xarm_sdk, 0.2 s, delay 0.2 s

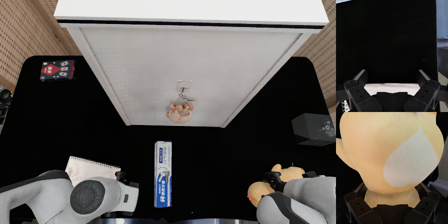R 367 -379 48, 0 0 -100, -93 -36 0, 85. L 327 160 11, 1 0 -100, -100 9 -1, 85. Camera 351 -9 800, 37 2 -93, 8 -100 1
right.set_servo_cartesian([367.2, -379.2, 47.8, -179.7, 0.1, -68.8])
right.set_gripper_position(848)
left.set_servo_cartesian([326.8, 160.3, 11.1, -179.7, 0.3, -95.3])
left.set_gripper_position(849)

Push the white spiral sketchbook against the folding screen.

right.set_servo_cartesian([367.3, -379.3, 47.7, -179.8, 0.1, -68.7])
right.set_gripper_position(847)
left.set_servo_cartesian([329.9, 184.3, -1.5, -180.0, -0.2, -97.2])
left.set_gripper_position(850)
